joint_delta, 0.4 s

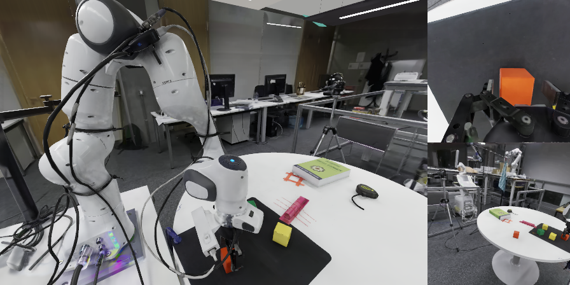R joints -17 18 -17 -150 23 165 -46, 322 -262 32, -3 1 -100, 17 99 1, 84. Camera 113 -578 575, 43 82 -37, 88 -48 -3

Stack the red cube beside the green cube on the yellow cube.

R481518523512526520480440
